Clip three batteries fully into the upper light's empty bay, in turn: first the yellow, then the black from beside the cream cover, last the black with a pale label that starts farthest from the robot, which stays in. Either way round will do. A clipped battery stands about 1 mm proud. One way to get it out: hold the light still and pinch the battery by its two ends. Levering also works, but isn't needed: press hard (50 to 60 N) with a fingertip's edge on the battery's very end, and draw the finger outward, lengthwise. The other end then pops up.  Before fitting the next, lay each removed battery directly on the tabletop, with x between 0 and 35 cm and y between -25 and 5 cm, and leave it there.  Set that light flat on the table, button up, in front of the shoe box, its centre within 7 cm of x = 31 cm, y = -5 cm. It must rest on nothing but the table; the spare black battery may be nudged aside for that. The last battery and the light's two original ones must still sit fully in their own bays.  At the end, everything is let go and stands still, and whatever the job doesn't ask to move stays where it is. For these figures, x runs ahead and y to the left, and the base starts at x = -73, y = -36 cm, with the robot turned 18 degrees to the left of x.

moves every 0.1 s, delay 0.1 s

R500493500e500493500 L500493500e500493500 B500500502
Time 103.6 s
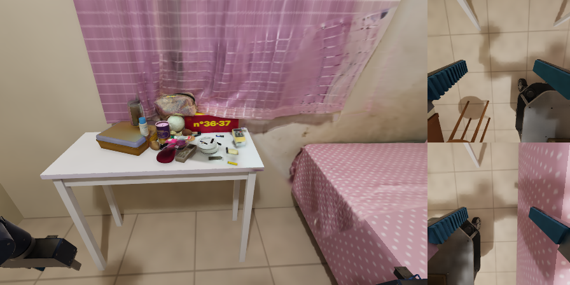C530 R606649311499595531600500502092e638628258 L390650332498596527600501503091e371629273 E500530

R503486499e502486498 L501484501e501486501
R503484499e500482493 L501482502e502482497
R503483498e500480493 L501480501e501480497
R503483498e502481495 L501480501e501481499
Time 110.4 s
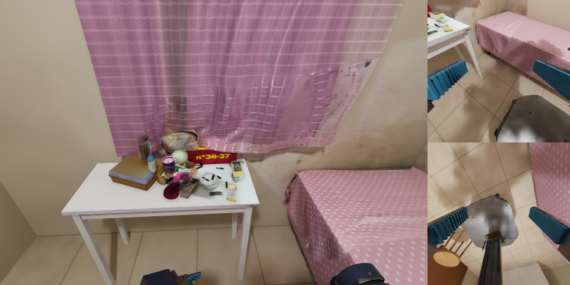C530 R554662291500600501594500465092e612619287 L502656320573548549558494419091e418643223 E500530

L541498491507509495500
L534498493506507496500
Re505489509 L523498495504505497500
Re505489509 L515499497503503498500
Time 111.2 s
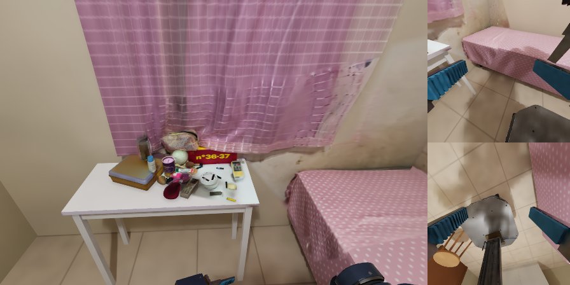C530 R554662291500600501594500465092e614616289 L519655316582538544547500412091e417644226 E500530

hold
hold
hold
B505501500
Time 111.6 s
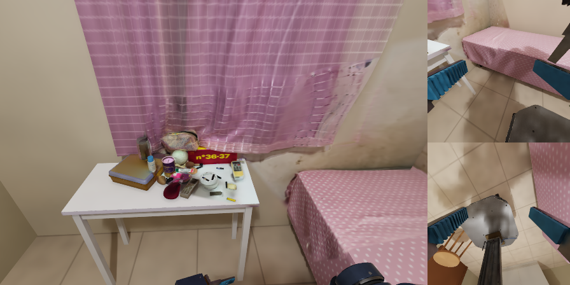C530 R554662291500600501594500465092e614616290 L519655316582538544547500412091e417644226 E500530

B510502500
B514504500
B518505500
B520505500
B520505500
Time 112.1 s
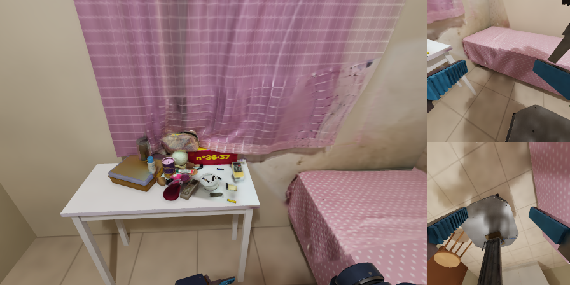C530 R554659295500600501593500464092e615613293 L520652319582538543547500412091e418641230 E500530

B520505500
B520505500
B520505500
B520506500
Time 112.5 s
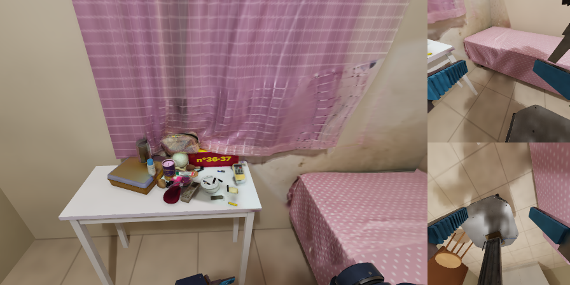C530 R551665289500600501594500466092e611619288 L516659314581538544548500412091e415647223 E500530

B520506499
B520506500
B520505500
B520505500
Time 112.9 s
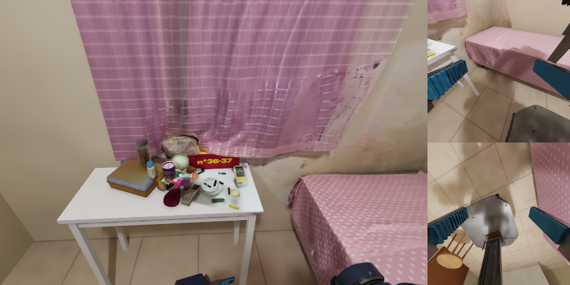C530 R552663292500600501594500465092e613618290 L518657316582538544547500412091e416645227 E500530

B520505500
B520505500
B520506500
B520506500
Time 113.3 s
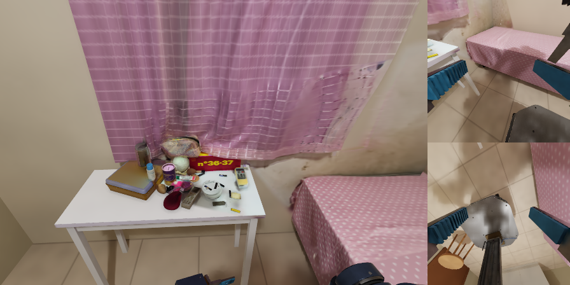C529 R554658294500600501593500464092e615613292 L520652319582538543547500412091e417640229 E500530

B521506500
B521505500
B521505500
B520505500
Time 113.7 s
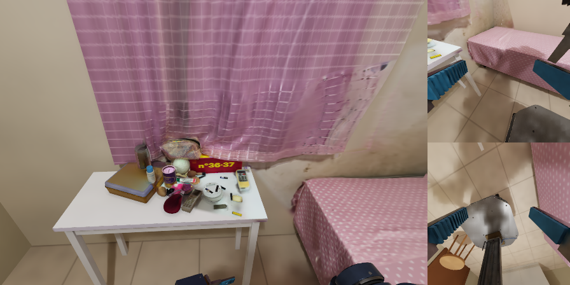C530 R556658291500600501593500464092e616612288 L521652315582538543546500411091e419640227 E500530

B520505500
B520505500
B520506500
B520506500
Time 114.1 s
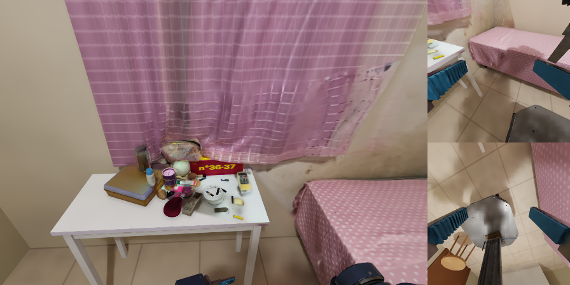C530 R555664292500600501594500465092e615618291 L520657317581538544548500412091e419645226 E500530

B520506500
B520505500
B520505500
B520505500
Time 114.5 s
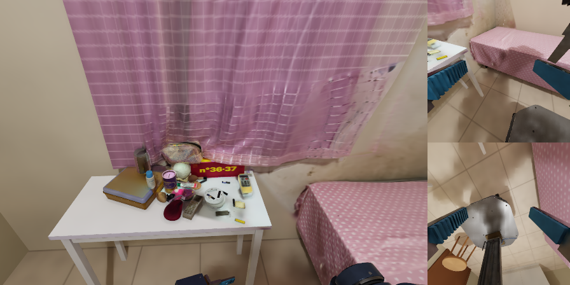C530 R553662291500600501594500465092e614617289 L519656316582538544547500412091e417644226 E500530

B520505499
B520506499
B520506500
B520506500
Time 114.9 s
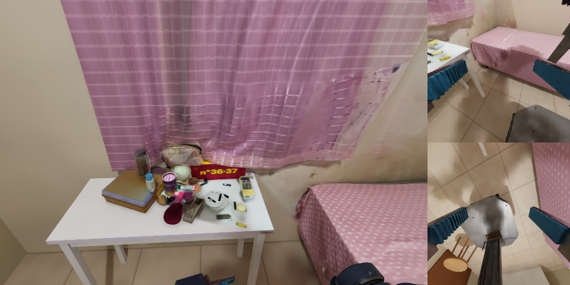C530 R552663290500600501593500464092e612617288 L518656315582538543546500411091e415645226 E500530

B520505500
B520505500
B520505500
B520505500
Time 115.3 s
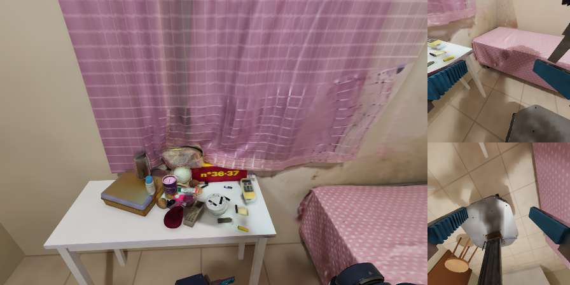C530 R554663291500600501594500465092e615617290 L520657315581538544548500412091e418645225 E500530

B520505500
B520506500
B520506500
B520506500
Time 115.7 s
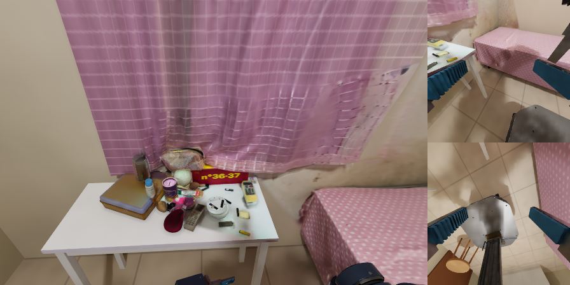C530 R555660293500600501593500464092e615615291 L520654318582538543547500411091e418642229 E500530

B520505500
B520505500
B520505500
B521505500
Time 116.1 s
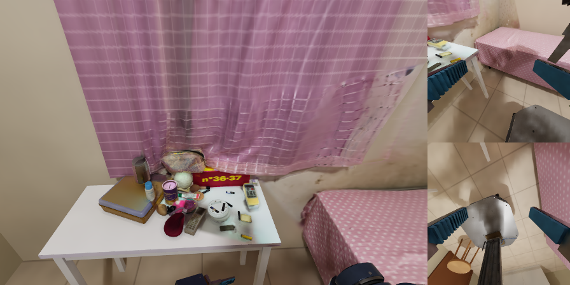C530 R555662291500600501594500465092e616616289 L521655315582538544547500412091e419644225 E500530

B521506500
B521506500
B520506500
B520505500
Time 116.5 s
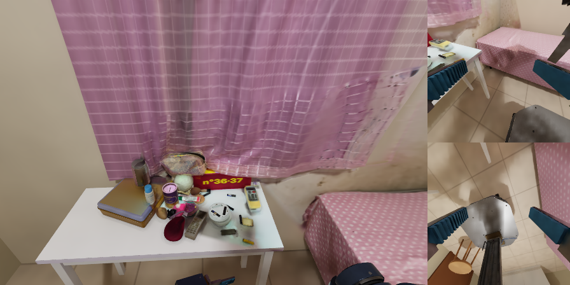C530 R554661291500600501593500464092e614616289 L519655316582538544547500412091e417643226 E500530

B520505500
B520505500
B520505500
B520506500
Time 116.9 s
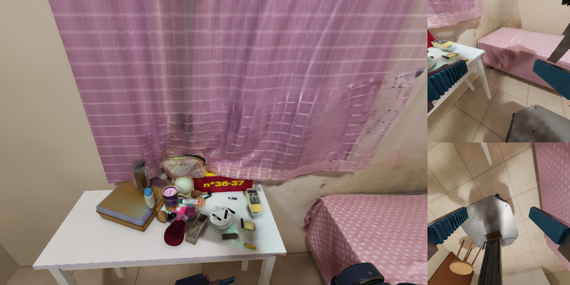C530 R550662295500600501594500465092e610617294 L516656320582538544547500412091e414644230 E500530

B520506500
B520506500
B520505500
B520505500
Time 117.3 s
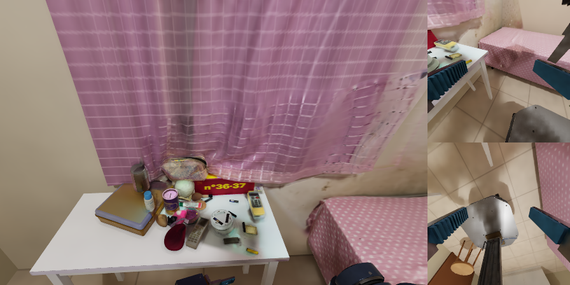C530 R555663295500600501594500466092e616617294 L521656319581538545549500413091e420645227 E500530

B520505500
B520505500
B520505500
B520506500
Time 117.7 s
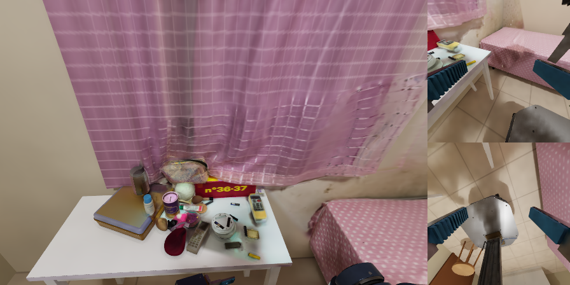C529 R554661291500600501593500464092e614615289 L519654315582538544547500412091e417643226 E500530

B520506500
B520506500
B520505500
B520505500
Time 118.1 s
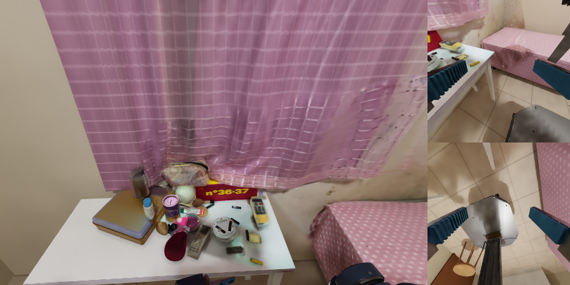C530 R551664293500600501594500465092e611618291 L516657317581538544548500412091e415646226 E500530

B520505500
B520505500
B521506500
B521506500
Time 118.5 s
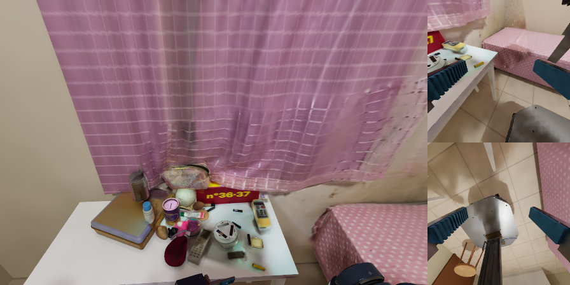C530 R552661290500600501594500465092e613615288 L518654314582538544547500412091e416643225 E500530

B521506500
B520505500
B520505500
B520505500
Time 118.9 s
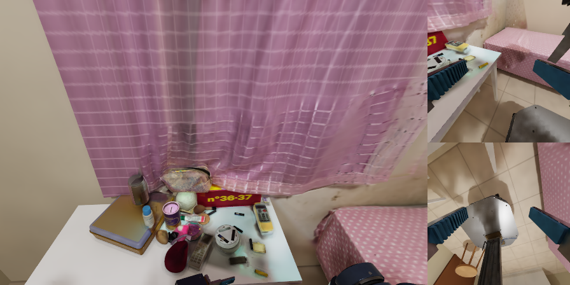C530 R552660294500600501593500464092e612614292 L518653318582538543547500412091e416641229 E500530

B520505500
B520506500
B520506500
B520506500
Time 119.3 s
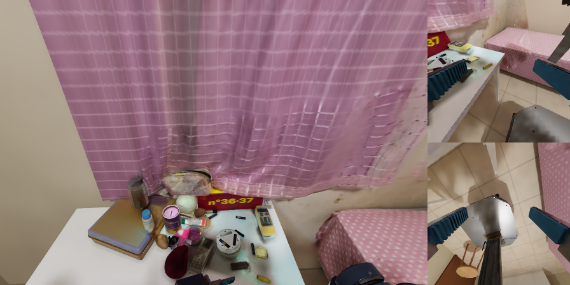C530 R553666291500600501593500464092e613620289 L519660316582538543546500411091e416648227 E500530

B520505500
B520505500
B520505500
B520505500
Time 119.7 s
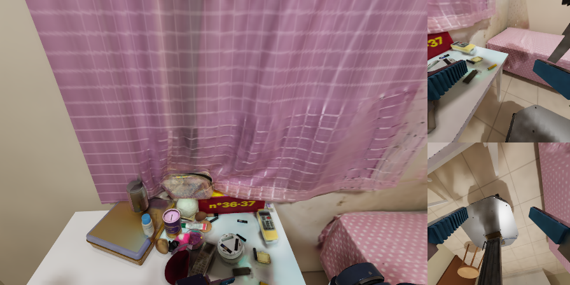C530 R554661289500600501593500464092e614615286 L519654314582538543546500411091e417643225 E500530

B520505500
B520506500
B520506499
B520506499
